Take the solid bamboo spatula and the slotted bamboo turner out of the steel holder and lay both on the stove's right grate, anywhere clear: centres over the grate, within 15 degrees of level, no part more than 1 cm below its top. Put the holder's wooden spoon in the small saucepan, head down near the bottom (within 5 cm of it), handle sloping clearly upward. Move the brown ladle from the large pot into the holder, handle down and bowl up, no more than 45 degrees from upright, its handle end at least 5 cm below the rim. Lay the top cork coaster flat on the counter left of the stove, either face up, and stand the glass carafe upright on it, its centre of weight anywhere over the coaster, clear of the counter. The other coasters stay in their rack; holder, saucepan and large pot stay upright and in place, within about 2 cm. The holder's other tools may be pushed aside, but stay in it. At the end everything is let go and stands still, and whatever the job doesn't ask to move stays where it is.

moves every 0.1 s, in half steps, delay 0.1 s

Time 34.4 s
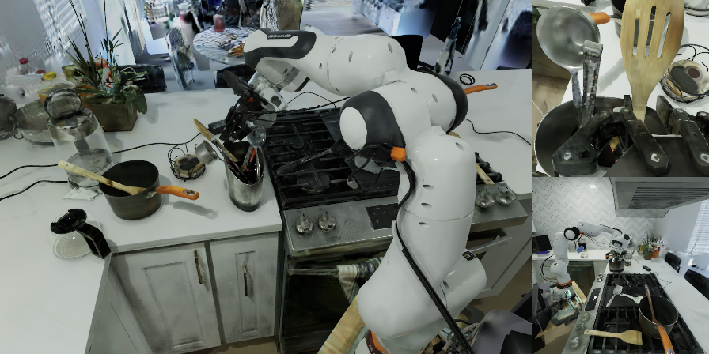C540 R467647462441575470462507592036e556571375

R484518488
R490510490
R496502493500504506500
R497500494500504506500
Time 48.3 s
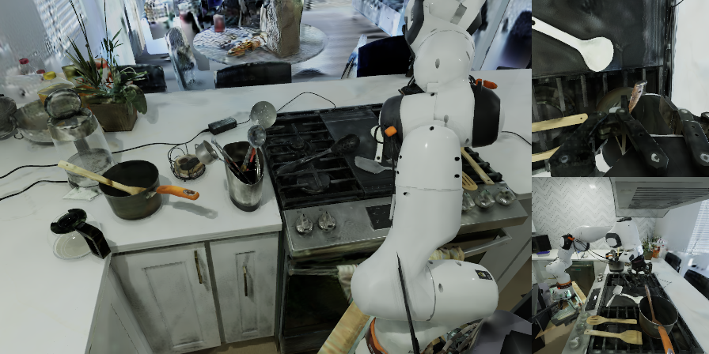C540 R623631531486594533491466594044e585589399

R496526516492506500500
R496510504492506500500
R494506500493506502500
R493508499493506502500
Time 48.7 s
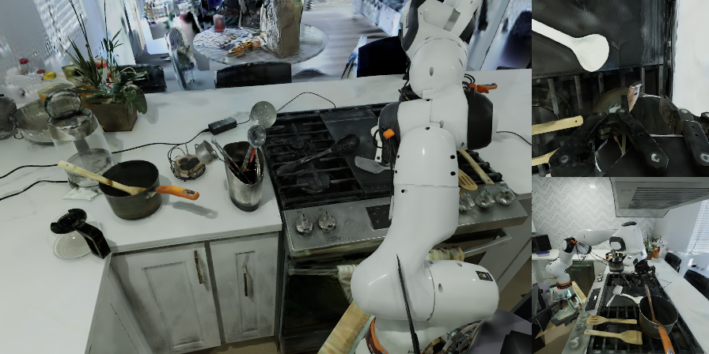C540 R624632533487594532492467594044e586593403

R494512503494504500500
R496510504
R499506504
hold
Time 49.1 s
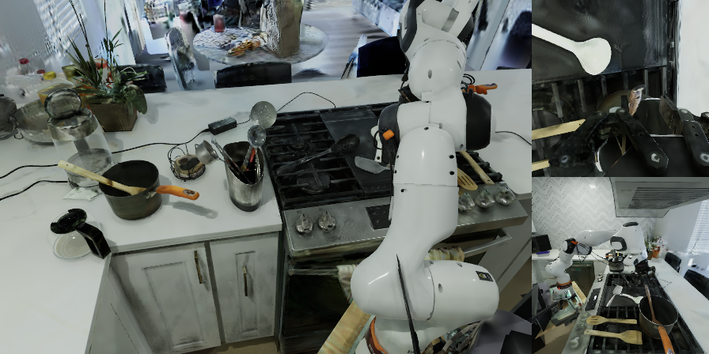C540 R623634533487595530494469595044e587595404

hold
R503496497
R501496496
R501498496
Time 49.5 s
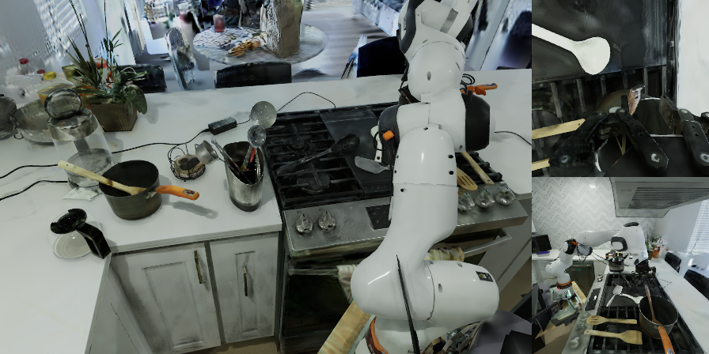C540 R623634534487595530494469595044e587596404

R498500496
R498500496
R498500496
R498500496
R498500496
R506518500
R513536504
R516546510
R517550514
R513548521
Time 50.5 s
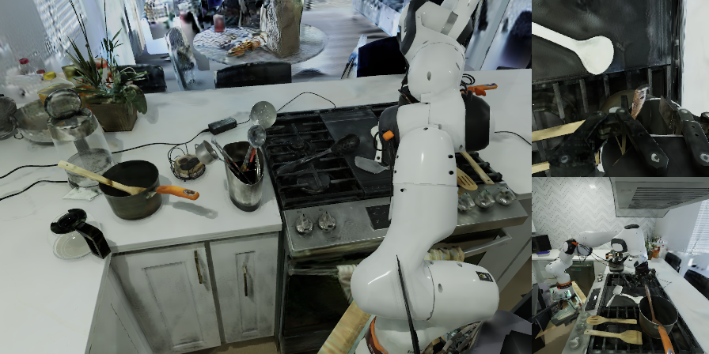C540 R624638533487595528495471596044e587596405

R509546522
R506540522
R505536521
R503526517
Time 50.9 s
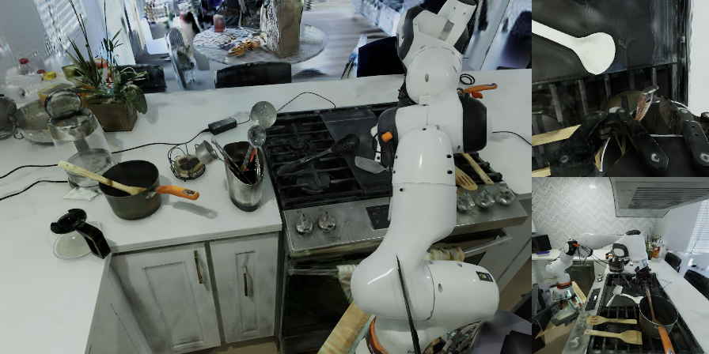C540 R625644535487595528496472596044e587598406

R503516514
R503510511
R503506511
R503506511
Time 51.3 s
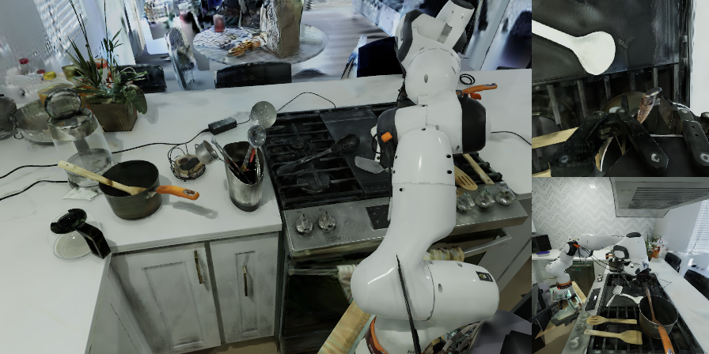C540 R625646535487595528496472596044e587598406

R503506511
R502506510
R500504506
R499502504
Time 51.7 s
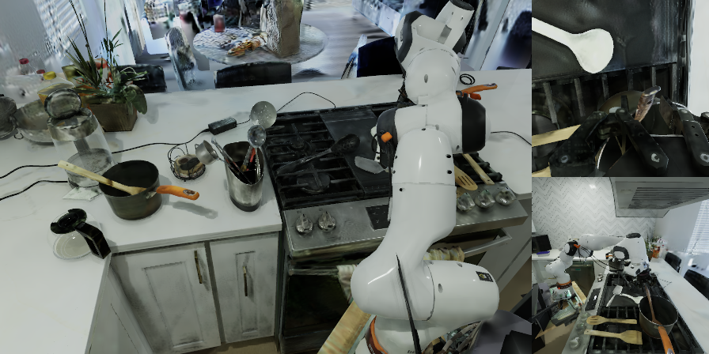C540 R625646536488595529494470595044e587598406

hold
hold
hold
hold
hold
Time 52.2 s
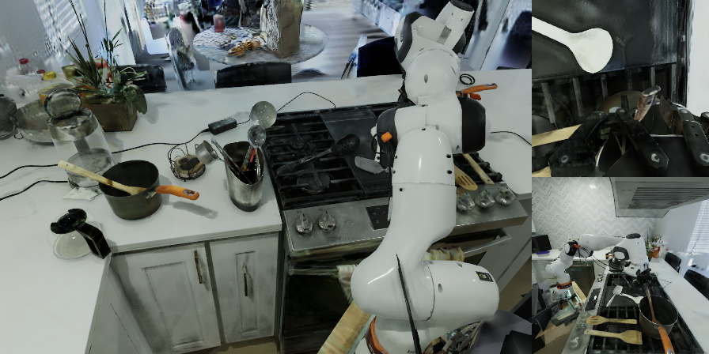C540 R625646536487595530494470595044e587598406

R500498500500502500460
R500498500500502500460
R500498500500502500460
R500498500499502499468
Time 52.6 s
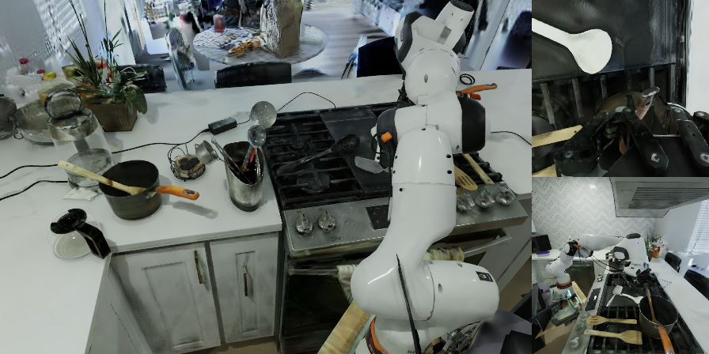C540 R625646537487595530494469595023e587598406

R501498499499502499477
R501498499497502500478
R494486497497502500478
R487476493499502499478
R477462486
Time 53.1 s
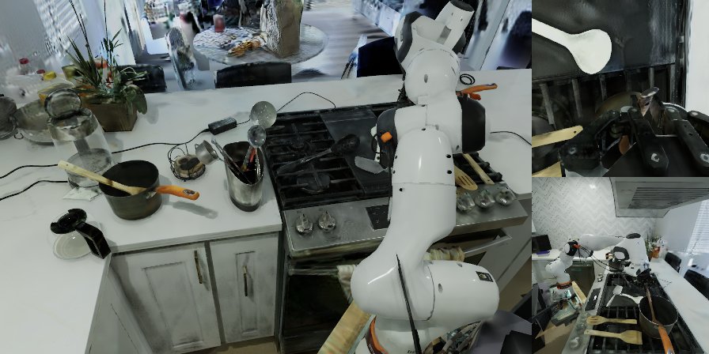C540 R624646537487595530494469595021e586598406

R467450480
R458438468499502499490
R452432457497502497490
R451434447497502492490
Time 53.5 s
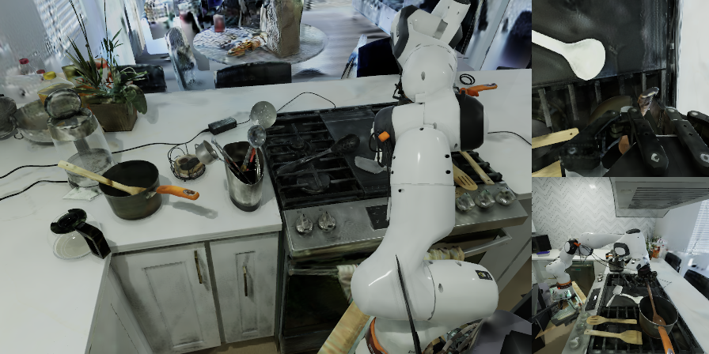C540 R619638537488594532493467594021e583594404

R451436442497504489490
R458450443502504480490
R468462444508504472490
R475476443509502464490
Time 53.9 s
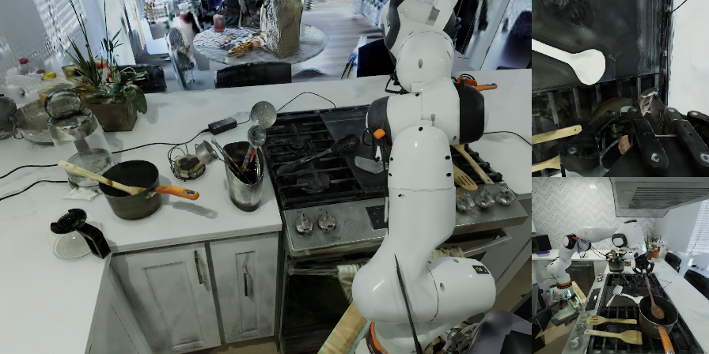C540 R612629533497594535490465593021e576585396

R475484440512502462490
R476486438513502460490
R476486438515500459490
R479492447509498473490
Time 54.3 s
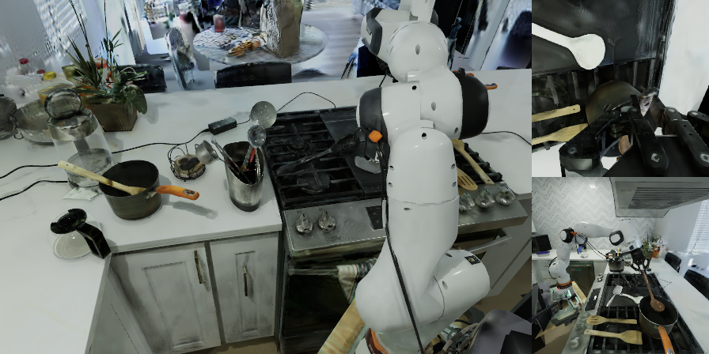C540 R610625529519589541484462591021e569576386

R485496458505498486490
R496496469
R507492479
R508490486
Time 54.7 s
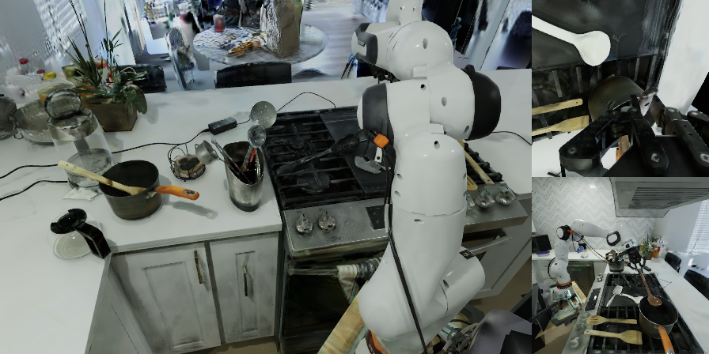C540 R607626525522588543481461590021e567571379

R504490490
R500490492
R498492496
R500496497
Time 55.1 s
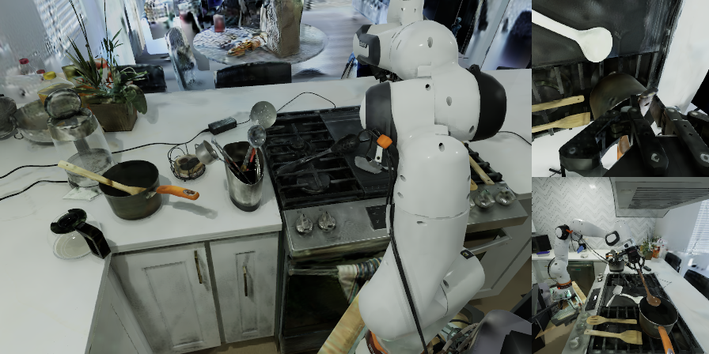C540 R608625523524587543480461590021e568570378

hold
hold
hold
hold
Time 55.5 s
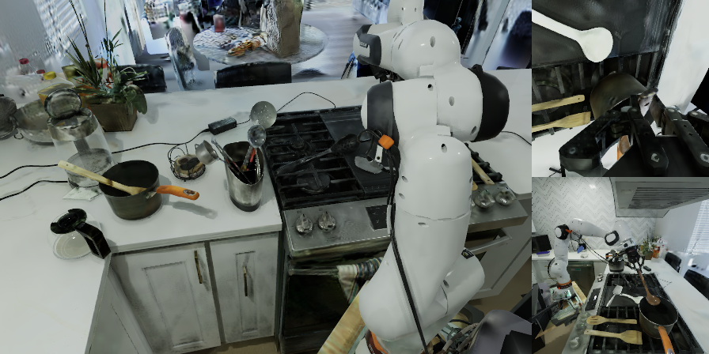C540 R608625523524587543480461590021e568570376

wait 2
R507502493501480496490
R514504483501460490490
R519506471500442486490
R522506460500432486490
R516504457501428487490
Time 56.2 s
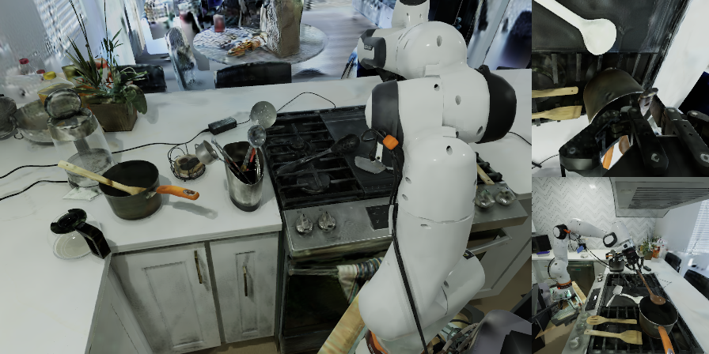C540 R611626521522585548459463584021e570568373

R512504456503426489490
R507504457503424489490
R506504459503424489490
R509504462504426487490
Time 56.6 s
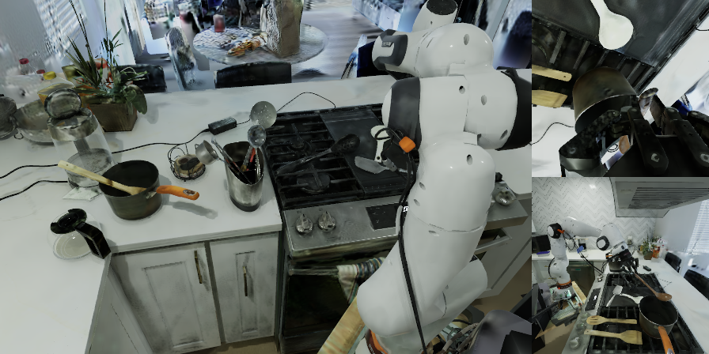C540 R615627515510584553430468564021e574566367

R510502463504426487490
R510502463505428486490
R510504463504428487490
R510510452505434489490
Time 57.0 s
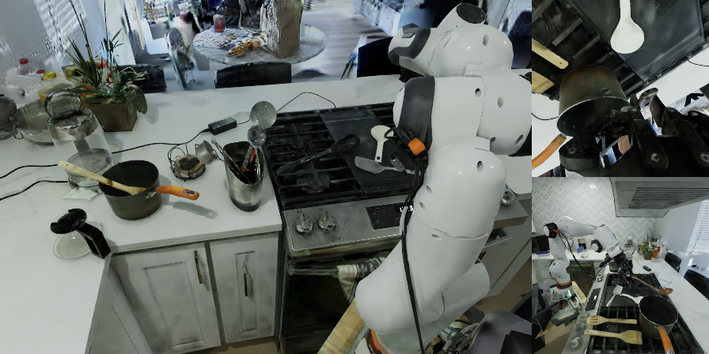C540 R619629510498584555410475535021e577564363

R513516440505438489490
R518530418508448488490
R523542398511456488490
R527552379514466491490
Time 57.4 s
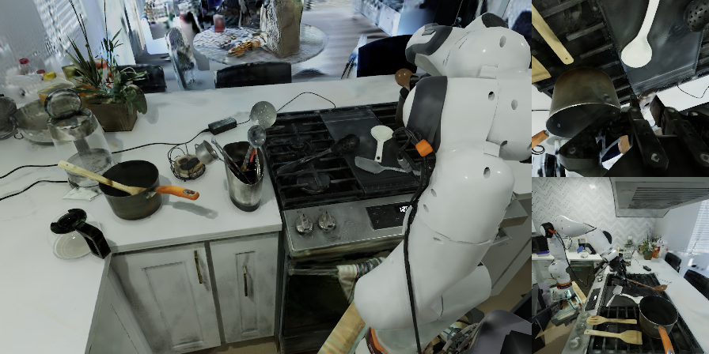C540 R623634500491584554402483511021e580563357

R529554368517472491490
R529556362518476492490
R528556361521478492490
R528556366521478492490
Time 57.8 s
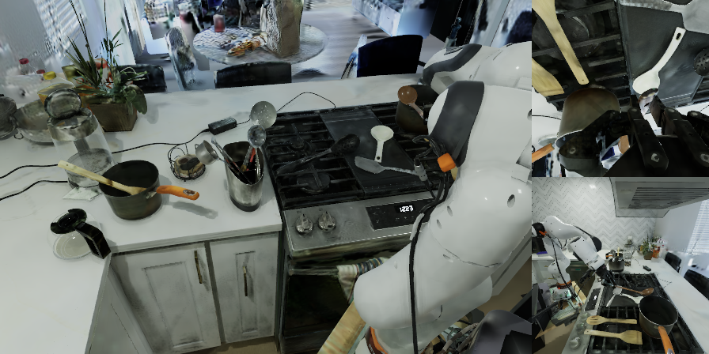C540 R630645481490582556401489499021e584562344

R528556375521480492490
R530562402520482494490
R532568426517484494490
R534580461514486494490
